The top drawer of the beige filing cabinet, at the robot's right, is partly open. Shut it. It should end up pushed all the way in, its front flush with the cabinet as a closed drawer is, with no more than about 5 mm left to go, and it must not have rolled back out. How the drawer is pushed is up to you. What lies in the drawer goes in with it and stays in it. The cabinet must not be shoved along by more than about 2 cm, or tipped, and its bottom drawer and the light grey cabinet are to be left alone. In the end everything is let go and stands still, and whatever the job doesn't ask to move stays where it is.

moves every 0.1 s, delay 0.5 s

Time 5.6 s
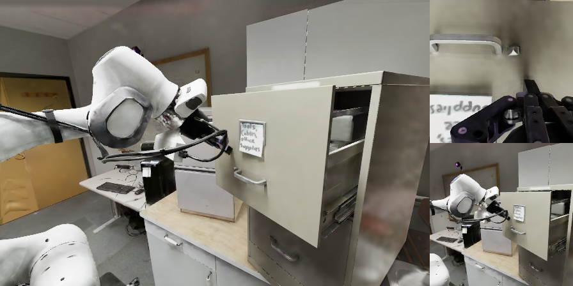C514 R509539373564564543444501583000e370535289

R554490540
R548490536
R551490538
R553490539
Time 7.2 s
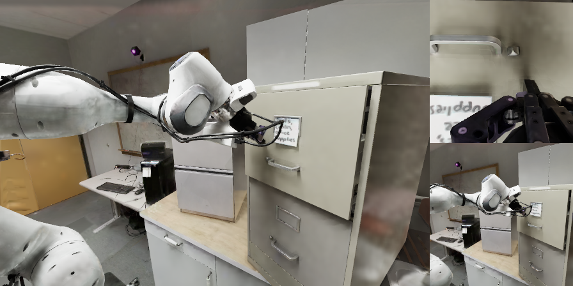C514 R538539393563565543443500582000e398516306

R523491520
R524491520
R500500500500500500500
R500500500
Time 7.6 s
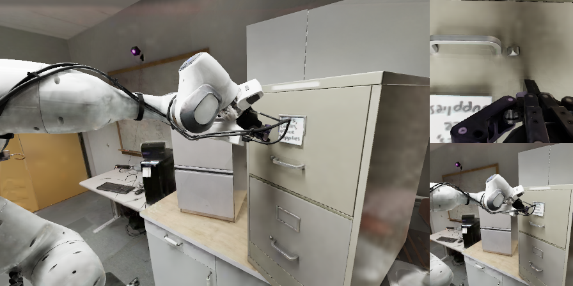C514 R543539396562566542443501582000e402515310

R496500497
R495500498
R494500501e496501497
R494500503
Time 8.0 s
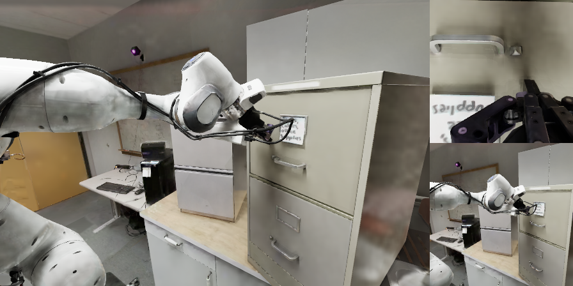C514 R544539396563566542444500583000e403514311

R495500504
R495500504
R495500504
R490494500
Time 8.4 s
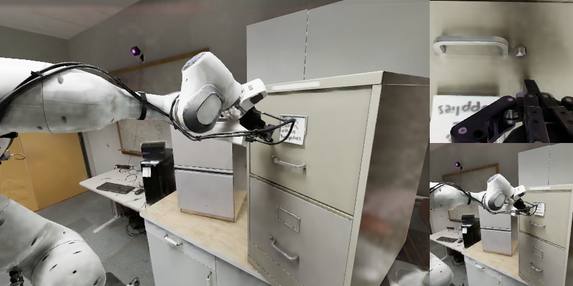C514 R544539394563566542444501583000e402515311

R484488496
R475478487500500500540
R468472480500501501540
R464469477500501501540
R463470476501501502540
R470476481501501502540
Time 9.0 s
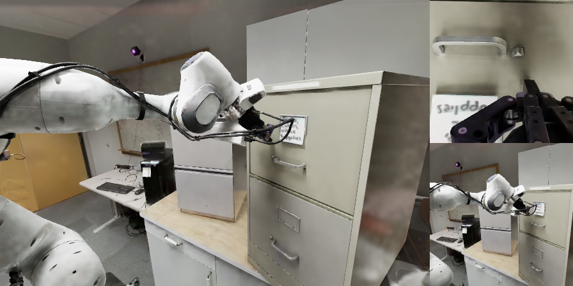C514 R543539395563565542444501583000e401515310

R477483485501502502540
R486492492500502502540
R493499497500502503539
R497503500500502503530
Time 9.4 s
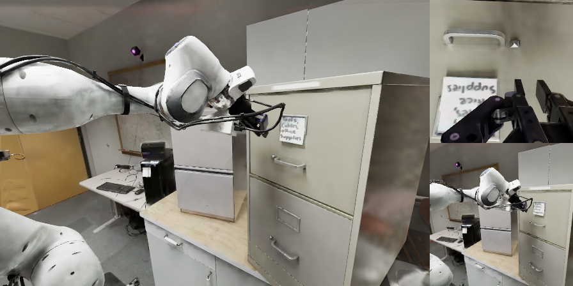C514 R536530390563564543443502582026e396517305

R499504500500502503520
R500503500500502503512
R500502500500502503500
hold
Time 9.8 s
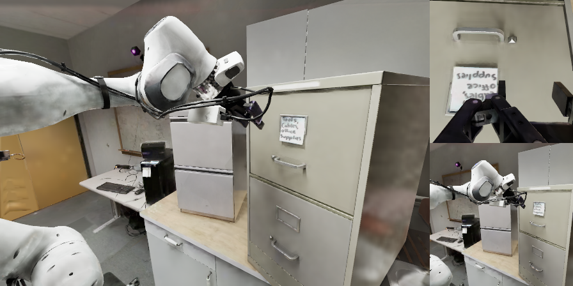C514 R529524386563564544442502581062e391520301

hold
R502498500
R502498500
R503498500
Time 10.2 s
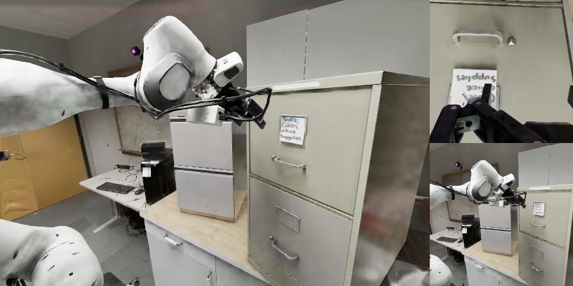C514 R529525385563565543442501582087e390520300

R502499500
hold
hold
hold
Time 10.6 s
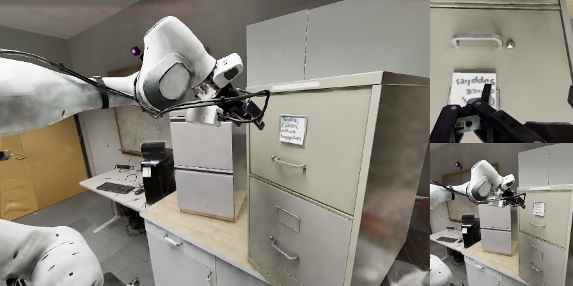C514 R528525385562566543443500582087e390520300

hold
hold
hold
hold
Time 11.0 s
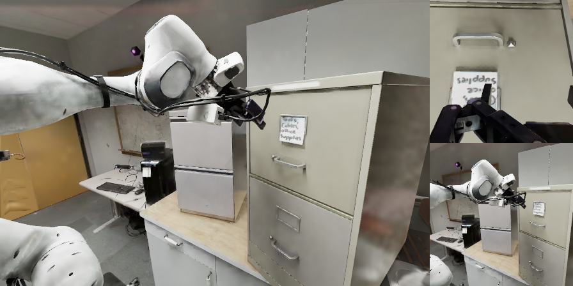C514 R529525385562566543444500583087e391520301

hold
hold
hold
hold
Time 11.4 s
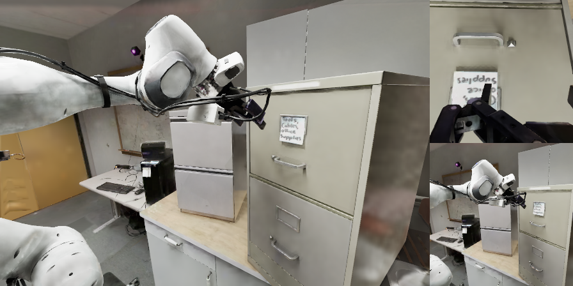C514 R529525385562566542444500583087e391520301

hold
hold
hold
hold
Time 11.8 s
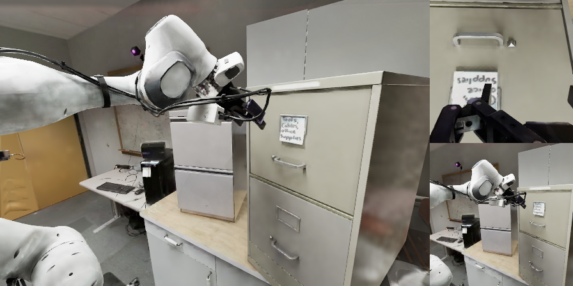C514 R529525385562566542444500583087e391520301

done
